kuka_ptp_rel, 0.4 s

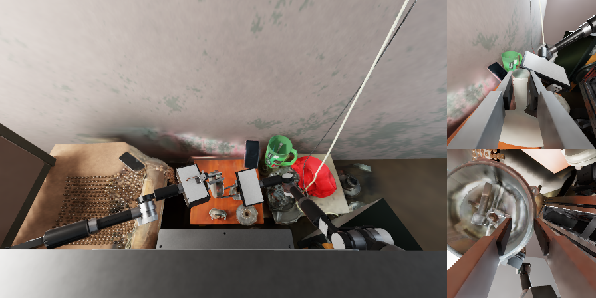R joints 119 -94 -93 -18 78 89 26, 422 8 156, -20 97 -12, -90 -24 -36, 27. L joints -90 -66 156 -94 7 -1 -17, 463 20 245, 40 -87 -28, -91 -42 0, 16. Torso joints 231. Base. Camera 146 0 978, 52 1 -85, 0 -100 -1

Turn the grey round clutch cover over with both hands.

R: PTP_REL {A1 -1.70, A2 0.59, A3 0.02, A4 -4.80, A5 -0.01, A6 1.32, A7 3.11}
R: GRIP(27.9)
L: PTP_REL {A1 0.00, A2 -0.02, A3 -0.09, A4 -0.04, A5 0.00, A6 -0.14, A7 0.06}
L: GRIP(3.2)
